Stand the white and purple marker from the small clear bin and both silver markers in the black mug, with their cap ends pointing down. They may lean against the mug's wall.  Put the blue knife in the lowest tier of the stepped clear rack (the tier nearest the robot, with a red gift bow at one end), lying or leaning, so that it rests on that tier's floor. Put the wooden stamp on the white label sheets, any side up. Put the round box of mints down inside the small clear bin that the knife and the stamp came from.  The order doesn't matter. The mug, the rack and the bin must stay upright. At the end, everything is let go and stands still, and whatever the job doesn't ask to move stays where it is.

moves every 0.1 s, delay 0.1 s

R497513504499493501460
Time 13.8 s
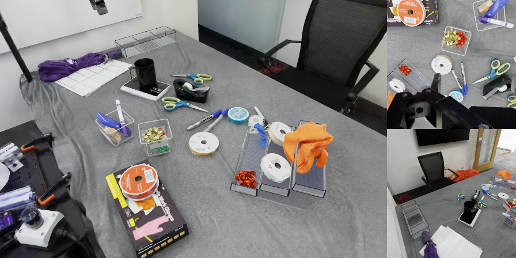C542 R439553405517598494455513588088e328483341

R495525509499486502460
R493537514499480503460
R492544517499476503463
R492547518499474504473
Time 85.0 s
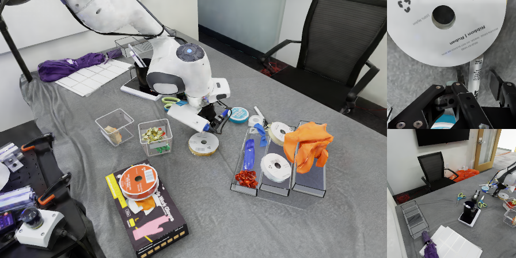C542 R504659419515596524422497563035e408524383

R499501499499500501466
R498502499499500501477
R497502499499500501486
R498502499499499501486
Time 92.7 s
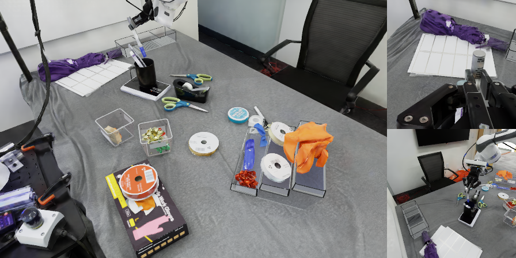C542 R430595500426556537546503589013e395521399

R498500499
R497503498
R498504498
R499503499
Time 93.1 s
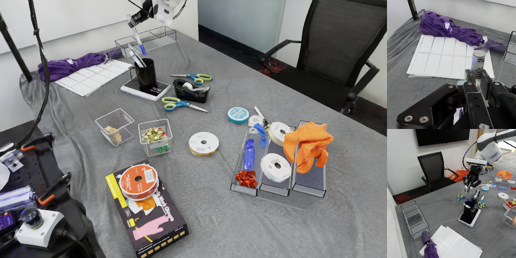C542 R430594500426556537547503588013e395520399

hold
hold
hold
hold
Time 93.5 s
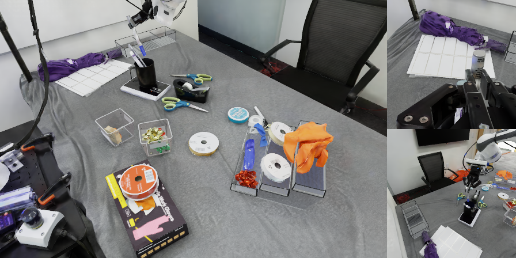C542 R429594500426556537546502589013e395520399

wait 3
R505512503501502502490
R511524505502504504490
R511537505502504505490
R511545504502503505490
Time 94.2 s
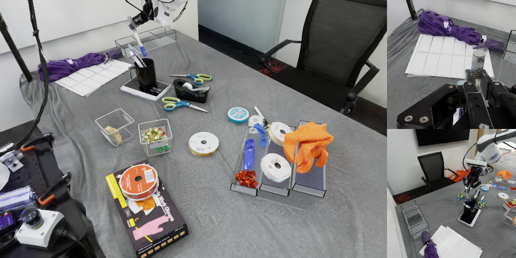C542 R430596500426555539548502588013e395521399

R508538504502502504490
R506533505502501502490
R506526506
R505522506
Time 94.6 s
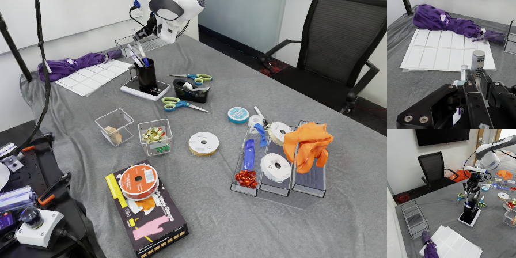C542 R432607500426553541550503587014e398526400

R505523505
R505525504
R506528503
R507530503
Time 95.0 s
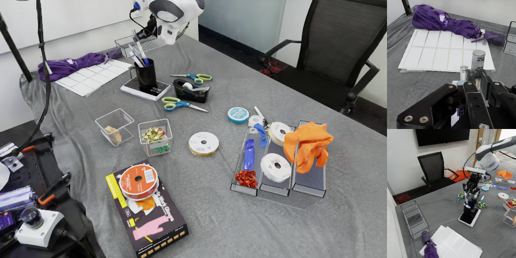C542 R431608500425552542550502587014e398527400

R507533502
R508535501
R509537500
R509537499
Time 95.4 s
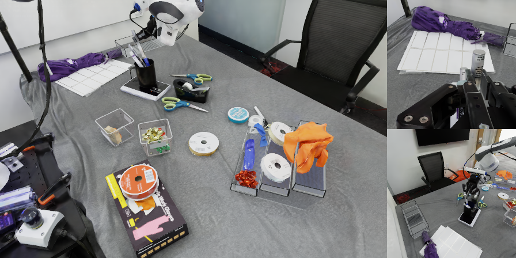C542 R431608501425551542550502587014e398527400

R510537499
R510536498
R510536498
R510536498
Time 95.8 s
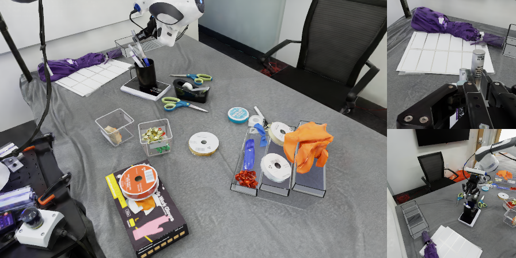C542 R431609501425550543550502587014e399528400

R510536498
R510536498
R510536498
R510536497
R510536497
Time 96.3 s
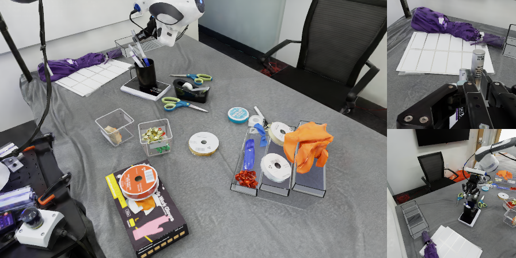C542 R431609501425550543550502587014e399528400

R511536497
R511535497
R511535497
R500500500500500500490
